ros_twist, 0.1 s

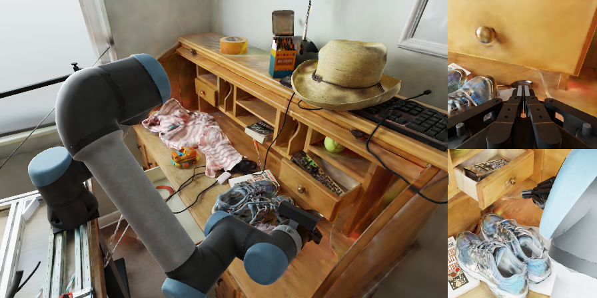R 575 -485 263, 85 31 -42, 33 -94 -1, 1. Camera 121 -761 856, 43 69 -58, 85 -53 0

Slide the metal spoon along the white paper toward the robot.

twist: {linear: {x: 0.039, y: 0.021, z: -0.098}, angular: {x: 0.04, y: -0.10, z: 0.06}}
gripper: {position: 0.000}
